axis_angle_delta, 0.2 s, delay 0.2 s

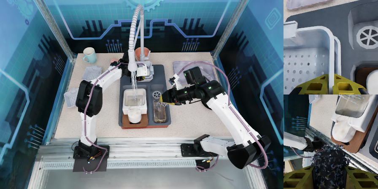R 185 -91 275, 6 79 -61, 21 -61 -76, 31. L 435 3 130, 23 -64 -74, -96 -1 -29, 3. Camera -166 13 940, 50 0 -86, -1 -100 -1

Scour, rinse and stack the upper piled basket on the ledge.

right position: 0.0 0.0 0.0; gripper: 0.0
left position: 0.1 0.1 -0.2; rotation: 0.59 0.42 0.68 0.7; gripper: 0.0
